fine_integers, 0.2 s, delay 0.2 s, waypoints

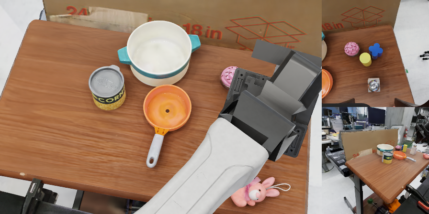R 501 -211 110, 60 -6 -79, -9 -100 1, 73. Camera 158 -144 798, 44 12 -89, 27 -96 0
50093,-21115,10956,29402,-1243,9936,7277

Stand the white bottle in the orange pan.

49814,-20872,9626,29636,-1182,9671,7278
